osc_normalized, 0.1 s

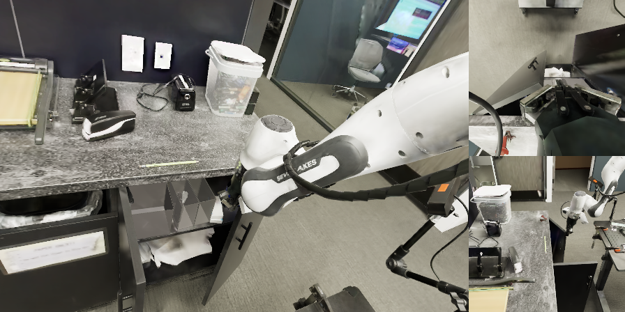R 634 32 -32, 17 -2 -99, -6 100 -3, 1. Camera 187 360 551, 69 -43 -59, -35 -90 25

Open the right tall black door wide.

[0.041, -0.071, -0.003, -0.003, -0.009, 0.000, 0.96]
